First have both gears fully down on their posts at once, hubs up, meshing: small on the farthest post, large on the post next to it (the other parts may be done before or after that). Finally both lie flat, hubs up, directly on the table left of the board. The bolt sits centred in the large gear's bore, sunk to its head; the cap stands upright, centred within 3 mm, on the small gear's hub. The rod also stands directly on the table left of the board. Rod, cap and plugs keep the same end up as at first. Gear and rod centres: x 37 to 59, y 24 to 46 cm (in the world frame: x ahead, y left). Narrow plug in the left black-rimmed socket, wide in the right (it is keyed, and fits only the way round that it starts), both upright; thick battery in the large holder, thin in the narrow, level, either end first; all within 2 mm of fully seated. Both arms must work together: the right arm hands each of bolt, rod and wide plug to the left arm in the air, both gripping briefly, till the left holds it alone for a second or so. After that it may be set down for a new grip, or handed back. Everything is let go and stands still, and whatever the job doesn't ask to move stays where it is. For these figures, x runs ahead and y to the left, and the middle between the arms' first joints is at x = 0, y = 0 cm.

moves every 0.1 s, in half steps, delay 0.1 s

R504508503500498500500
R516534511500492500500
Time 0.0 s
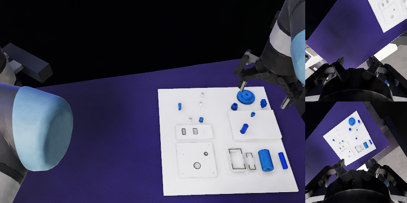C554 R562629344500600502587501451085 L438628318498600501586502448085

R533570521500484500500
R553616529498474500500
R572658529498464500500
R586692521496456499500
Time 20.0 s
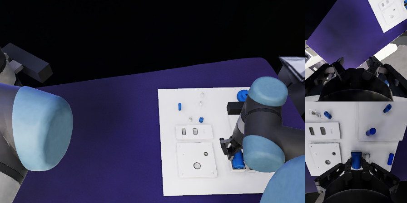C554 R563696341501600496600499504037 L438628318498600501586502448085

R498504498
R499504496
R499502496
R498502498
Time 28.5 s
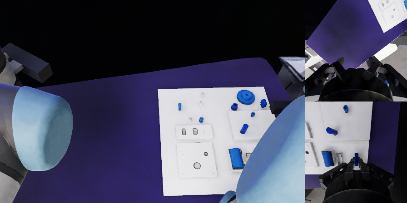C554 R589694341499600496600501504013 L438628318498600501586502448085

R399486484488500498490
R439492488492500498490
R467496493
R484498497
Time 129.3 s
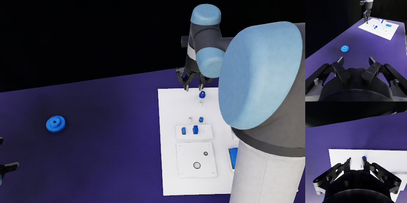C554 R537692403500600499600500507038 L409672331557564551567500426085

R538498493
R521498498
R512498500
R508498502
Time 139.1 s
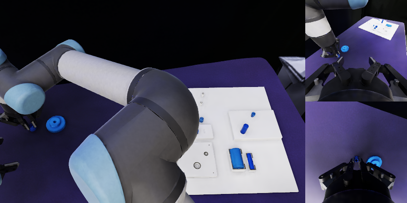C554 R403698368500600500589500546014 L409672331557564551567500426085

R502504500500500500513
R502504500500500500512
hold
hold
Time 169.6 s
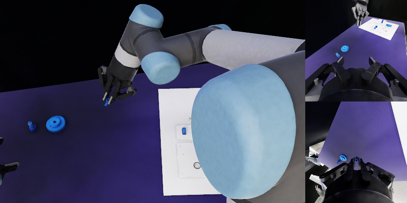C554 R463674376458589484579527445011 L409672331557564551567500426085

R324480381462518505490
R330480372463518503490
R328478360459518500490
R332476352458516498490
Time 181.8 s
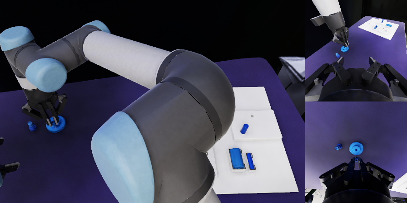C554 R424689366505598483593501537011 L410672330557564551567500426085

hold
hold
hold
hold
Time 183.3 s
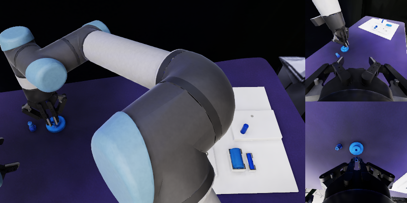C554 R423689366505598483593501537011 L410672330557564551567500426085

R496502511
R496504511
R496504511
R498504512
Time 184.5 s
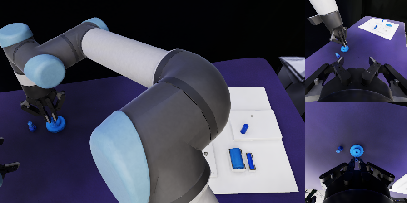C554 R422689369505598483593501537011 L410672331557564551567500426085

R498506512
R498506512
R498506512
R498506512
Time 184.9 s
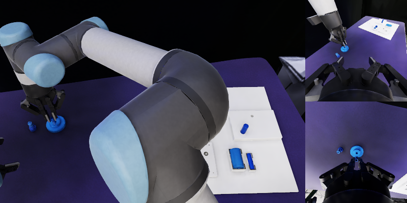C554 R422689370505598483593501537011 L410672331557564551567500426085

R498506512
R498506512
R496506511
R496506511
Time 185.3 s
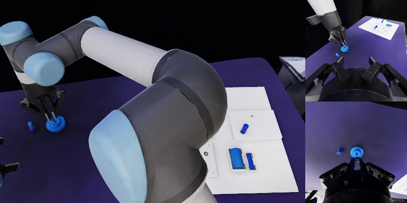C554 R421689371505598483593501537011 L410672331557564551567500426085

R496506511
R498506512
R498506510
R498508508
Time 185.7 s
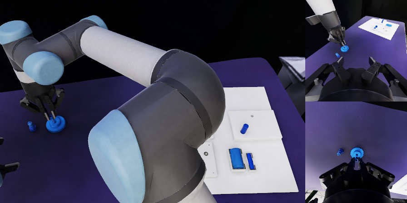C554 R421689372505598483593501537011 L410672331557564551567500426085

R498510508
R501510506
R501512506
R501512504
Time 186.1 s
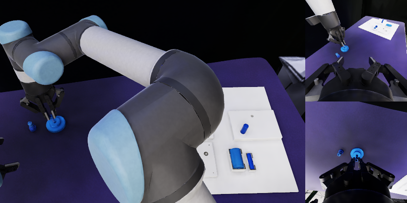C554 R420689372505598483593501537011 L410672331557564551567500426085

R501512504
R501512504
R501512504
R501512504
R501512504
R501512504
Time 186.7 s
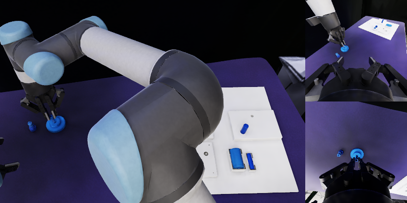C554 R420690372505598483593501537011 L410672331557564551567500426085

R499508506
R499504506
R497502505
R497502504
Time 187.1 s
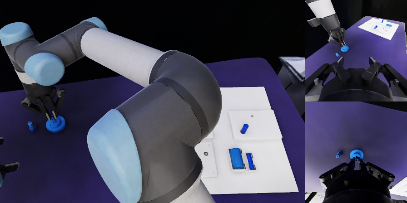C554 R421691373505598483593501537011 L410672331557564551567500426085

R497500504
hold
R500498500504500503490
R500498498509500504490
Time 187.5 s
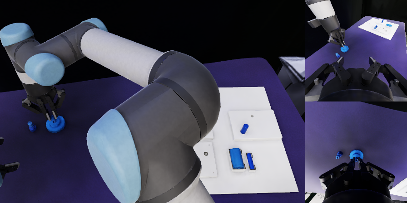C554 R420692373505598483593501537011 L410672331557564551567500426085

R501498496513500507490
R501496496513500507490
R499492494515500507490
R500492492515500507490
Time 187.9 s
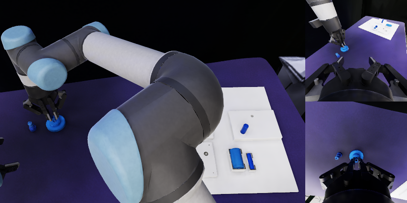C554 R421693373504599487593501537011 L410672331557564551567500426085

R500492492517500507490
R500492490515500505490
R500492492513500505490
R500492492513500505490
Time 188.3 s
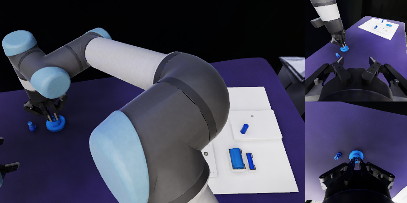C554 R421694373501600493593501537011 L410672331557564551567500426085

R498494491511500504490
R498494491509500504490
R497494493505500503490
R497494493
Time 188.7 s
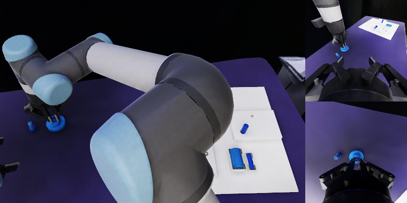C554 R421694373500600498593501537011 L410672331557564551567500426085

R497494495
R497496495
R497496495
R497498495
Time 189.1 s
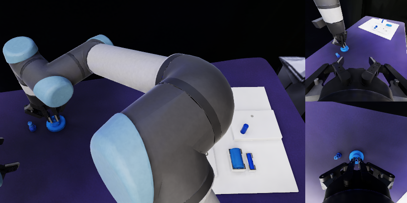C554 R421695373499600499593501537011 L410672331557564551567500426085

R499500494
R499502494
R499502494
R499504494
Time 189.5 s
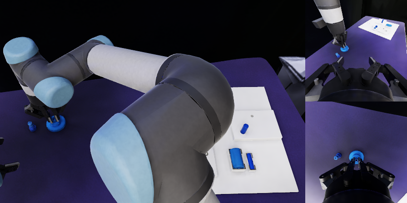C554 R421695373499600499593501537011 L410672331557564551567500426085

R499504494
R499504494
R499504494
R499506494
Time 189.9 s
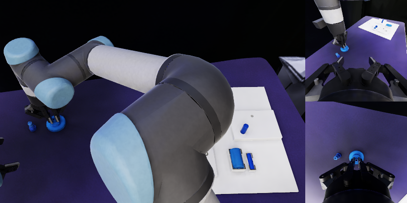C554 R421695373499600499593501537011 L410672331557564551567500426085

R499504494
R497504495
R497502495
R499502496
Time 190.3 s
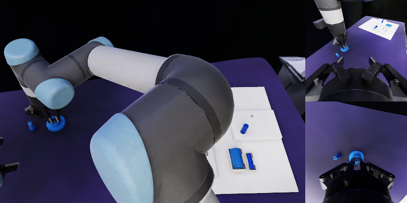C554 R421696373499600499593501537011 L410672331557564551567500426085

R499500496
R499500496
R499500496
R499500496
R498500498500500500514
R498500498500500500510
R498500498500500500510
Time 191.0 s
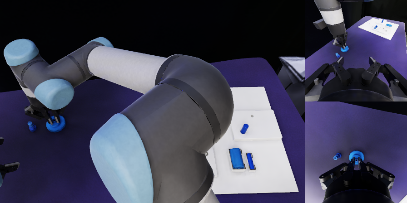C554 R421696372499600499593501537011 L410672331557564551567500426085

R500500498500500500510
R500500498500500500508
hold
hold
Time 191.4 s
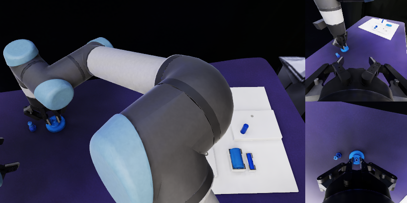C554 R421696372499600499593501537021 L410672331557564551567500426085

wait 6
R500488500
R500478500
R500474500500500500516
R500470500500500500516
R500472502502500500516
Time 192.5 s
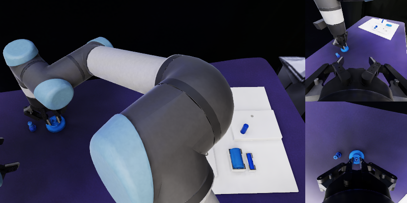C554 R421696372499600499593501537021 L410672331557564551567500426085

R497476504502500502516
R497480504502500502509
R497482505
R497484505
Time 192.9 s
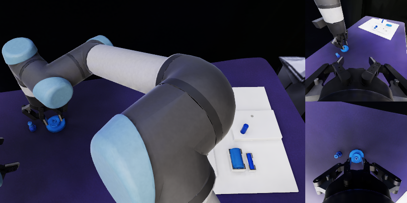C554 R421694371499600498593501537037 L410672331557564551567500426085

R497484505
R497486505
R499488504
R499492504
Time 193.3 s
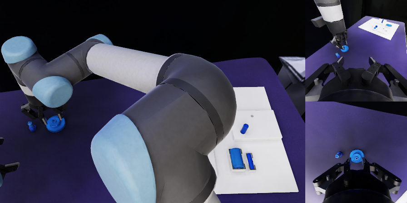C554 R421693372499600499593502537038 L410672331557564551567500426085

R502496502
hold
hold
hold
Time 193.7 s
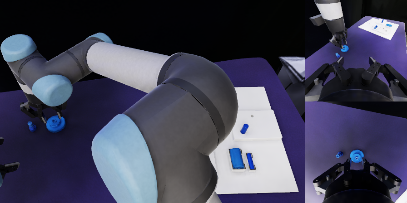C554 R421692372498600499593502537038 L410672331557564551567500426085

R500504500
R500504498
R500504498
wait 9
R515500509
R558490538500502500500
R628478576500506498500
R711460616500512500500
R688462603502510500500
R755452614502514500500
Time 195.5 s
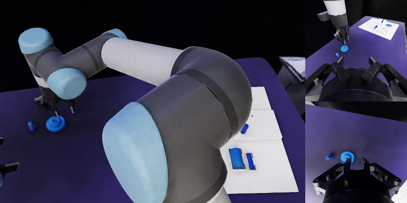C554 R434691379499600499594501535038 L410672331557564551567500426085

R697462584502510500500
R770454587502514500500
R712464563502512500500
R789460556502516500500
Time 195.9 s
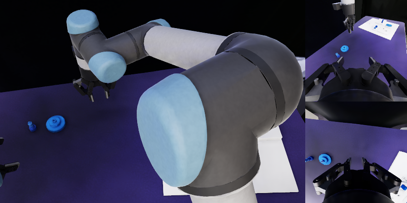C554 R461687391499600499595501530038 L410672331557564551567500426085

R727468537502512500500
R798466519502516498500
R731472507502512498500
R791474481502516498500
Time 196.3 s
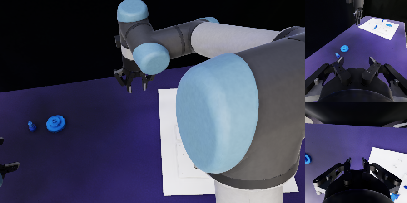C554 R492684396499600499597501524038 L410672331557564551567500426085

R723480477502514500500
R772486446502518500500
R706490451502514500500
R741496418502516500500
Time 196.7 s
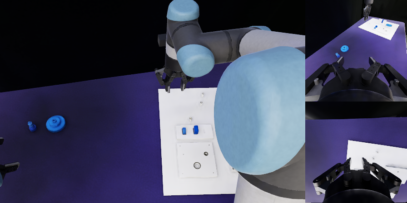C554 R523682393499600499598501518038 L410672331557564551567500426085

R751502387502518498500
R701504401500514498500
R697510382500516498500
R671514377500516498500
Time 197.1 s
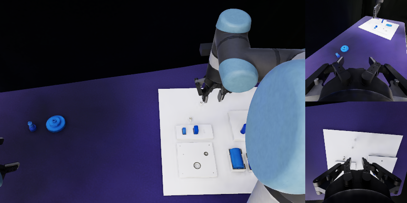C554 R551682383500600499599500511038 L410672331557564551567500426085

R649518379500514500500
R614516398502512500500
R575510429502508500500
R543504458
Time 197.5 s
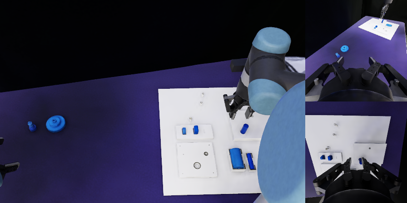C554 R569685369500600499600500505038 L410672331557564551567500426085

R522500480
R512498492
R507496497
R504496501
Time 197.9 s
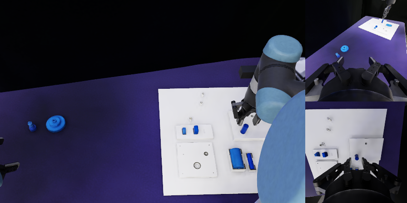C554 R573685365500600500600500504038 L410672331557564551567500426085

hold
hold
hold
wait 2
R500510500500500500490
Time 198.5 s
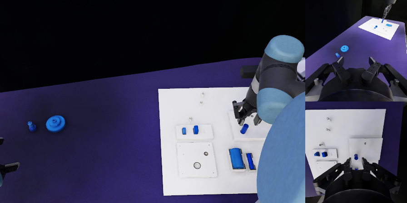C554 R573685365500600500600500504038 L410672331557564551567500426085

R500520500500500500490
R500528500500500500490
R498528498
R498528498498500500495
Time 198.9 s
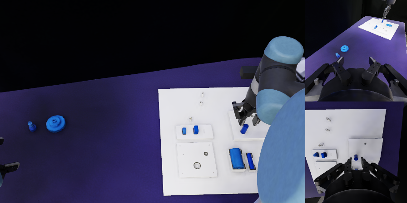C554 R573686365500600501600500504030 L410672331557564551567500426085

R499528496
R499526496
R499524496
R499520496
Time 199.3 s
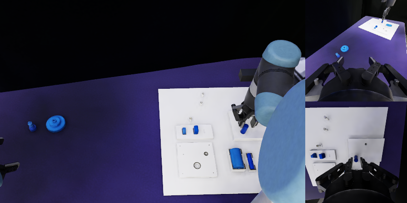C554 R573689365500600500600500504028 L410672331557564551567500426085

R499516496
R499512496
R499510496
R499508496500500500490
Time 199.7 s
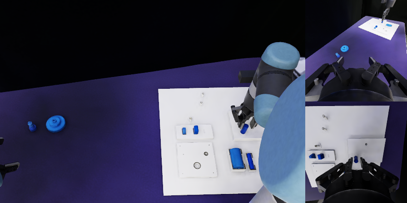C554 R573690365500600500600500504028 L410672331557564551567500426085

R499508496500500500490
R499506496500500500485
R498504498498500500485
R500500498498500500486
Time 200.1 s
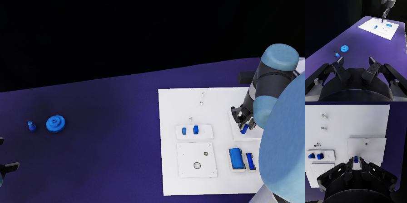C554 R573691365500600500600500504020 L410672331557564551567500426085

R500498500500500500490
R502496502500500500492
R502494502500500500493
R502488502500500500493
R501484504
R501466504
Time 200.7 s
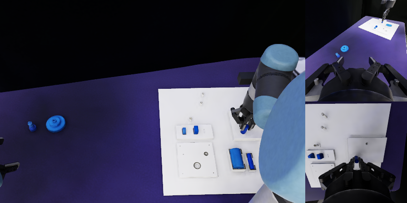C554 R573691364500600500600500504015 L410672331557564551567500426085

R501448504
R501452504
R501460504
R503474507
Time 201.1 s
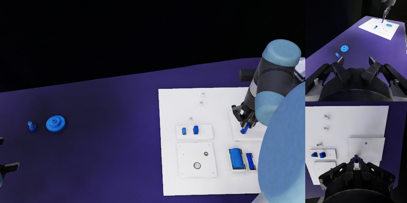C554 R573687364500600499600500504015 L410672331557564551567500426085

R503482507
R503488507
R501494504
hold
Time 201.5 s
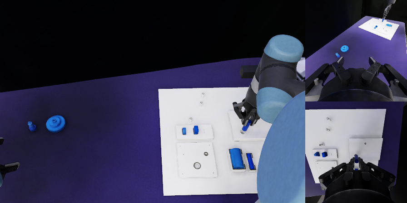C554 R573685365500600500600500504014 L410672331557564551567500426085

hold
R500504500
R500504500
R500504500
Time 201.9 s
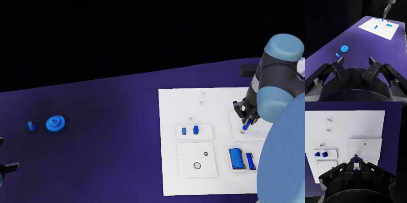C554 R573684365500600500600500504014 L410672331557564551567500426085

R500504498
R500504498
R498504498
R498504498
R498504498
hold
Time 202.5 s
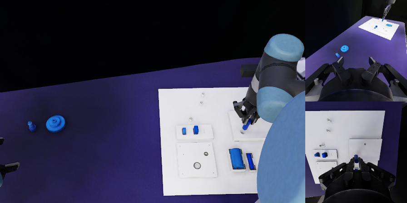C554 R573684365500600500600500504014 L410672331557564551567500426085

hold
R496500501
R486498507500502502490
R470494516501506504490
R452492527502510509490
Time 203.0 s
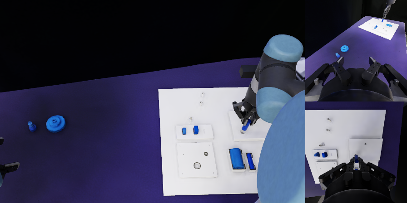C554 R573685365500600500600500503014 L410672331557564551567500426085

R429486539502514511490
R404484550503518515490
R380480558501520516490
R355478561500524520490
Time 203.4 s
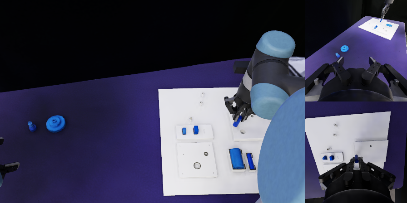C554 R565684369496600501600504498014 L410672331557564551567500426085

R333474562498528522490
R309472558495530525490
R288470551493534527490
R267468541488534528490
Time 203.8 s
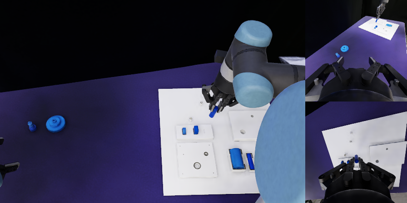C554 R546682376487599501598513487014 L410672331557564551567500426085

R251468530484536529490
R236466513478536528490
R295472506481528523490
R288472490477528522490
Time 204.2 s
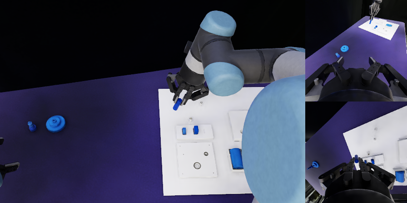C554 R514678380473596497592524469014 L410672331557564551567500426085

R276472476473528521490
R253468459469530520490
R302474462475524515490
R291472446471524515490
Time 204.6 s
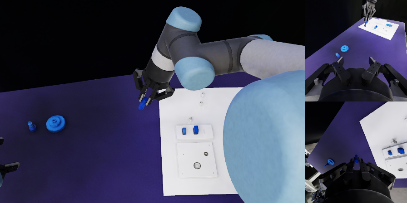C554 R491676378466593491586528458014 L410672331557564551567500426085

R285472431467524514490
R269468411461526513490
R258468393457528512490
R312474411466520507490
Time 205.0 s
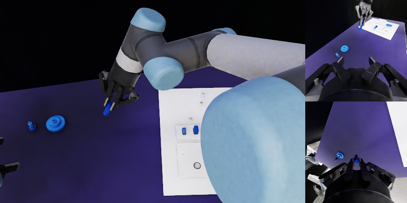C554 R465673370459589483580526445014 L410672331557564551567500426085

R318474402464520505490
R325474396465518503490
R323474383461518502490
R325474375461516500490
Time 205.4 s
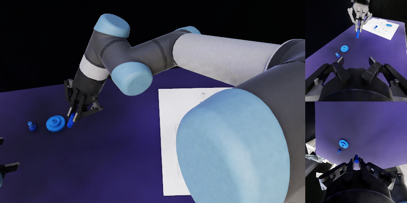C554 R440670356454584472573518434014 L410672331557564551567500426085

R340474374462516498490
R358476382466514497490
R380480395470510496490
R405482412476508497490
